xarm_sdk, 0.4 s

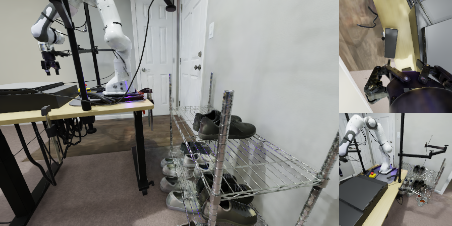R -513 288 167, -5 2 -100, -29 -96 -1, 87. Camera -47 -1039 217, 34 88 -33, 93 -36 -1
arm.set_servo_cartesian([-512.7, 287.7, 167.1, -179.7, 3.2, -16.8])
arm.set_gripper_position(845)

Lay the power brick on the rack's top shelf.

arm.set_servo_cartesian([-461.4, 325.0, 169.0, -179.7, -0.2, -23.4])
arm.set_gripper_position(848)
